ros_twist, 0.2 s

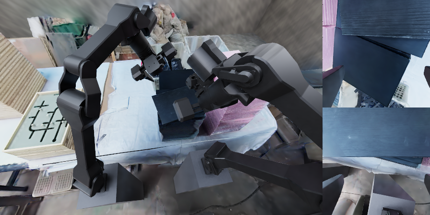R 147 -165 415, 35 7 -93, 21 -98 1, 86. L 343 -69 422, 6 -47 -88, -14 87 -48, 85. Camera -80 -8 766, 58 -9 -81, -14 -99 0

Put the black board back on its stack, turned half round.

right_twist: {linear: {x: 0.000, y: 0.000, z: 0.000}, angular: {x: 0.00, y: 0.00, z: 0.00}}
right_gripper: {position: 0.086}
left_twist: {linear: {x: -0.001, y: -0.001, z: 0.001}, angular: {x: 0.00, y: 0.00, z: 0.00}}
left_gripper: {position: 0.085}
